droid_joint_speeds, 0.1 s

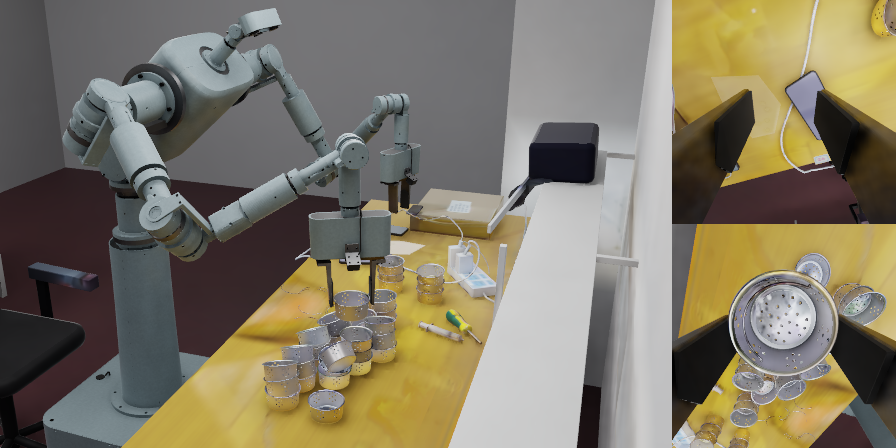R joints 10 58 57 -86 49 118 91, 562 -377 230, 4 -4 -100, -90 -44 -1, 74. L joints -160 -76 118 -116 -30 128 -21, 455 373 172, 0 -1 -100, -34 -94 1, 50. Camera 1002 -1675 887, -32 88 -34, 94 34 0

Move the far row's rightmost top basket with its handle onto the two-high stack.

[-0.23, 0.55, -0.20, -0.10, -0.37, -0.16, 0.72, 0.21, 0.00, 0.00, 0.00, 0.00, 0.00, 0.00, 0.00, 0.43]
